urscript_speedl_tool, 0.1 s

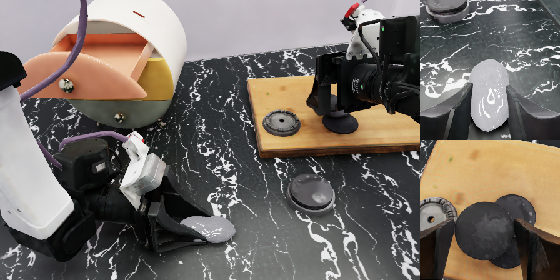R 211 347 486, -24 41 88, 97 3 26, 69. L -38 415 252, 99 10 -10, -10 -2 -99, 37. Camera 433, -4 68 73, 100 6 0

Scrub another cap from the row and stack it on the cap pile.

speedl(in_tool([-0.041, -0.229, -0.122, 0.92, 0.05, -0.30]), a=5) # right
rq_move(98) # right
speedl(in_tool([0.000, 0.000, 0.000, 0.00, 0.00, 0.00]), a=5) # left
rq_move(186) # left
